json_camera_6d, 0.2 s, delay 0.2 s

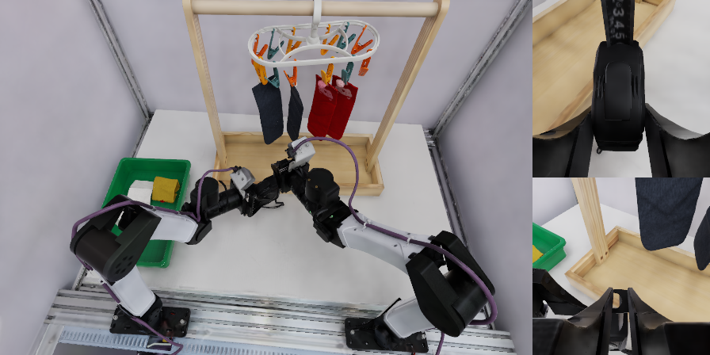R 29 -35 815, -52 -67 53, 86 -41 32, 14. L -12 47 890, 85 -34 41, 52 70 -49, 44. Camera 889, -1 -56 -83
{"right": {"position": [0.029, -0.035, 0.815], "rotation": [-0.007, -0.620, -0.784, 0.856, -0.409, 0.316], "gripper": 0.014}, "left": {"position": [-0.012, 0.047, 0.890], "rotation": [0.119, -0.630, -0.768, 0.516, 0.700, -0.494], "gripper": 0.044}}

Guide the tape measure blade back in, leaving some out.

{"right": {"position": [0.029, -0.019, 0.841], "rotation": [-0.032, -0.635, -0.772, 0.861, -0.409, 0.302], "gripper": 0.000}, "left": {"position": [-0.012, 0.047, 0.890], "rotation": [0.117, -0.632, -0.766, 0.516, 0.698, -0.497], "gripper": 0.000}}
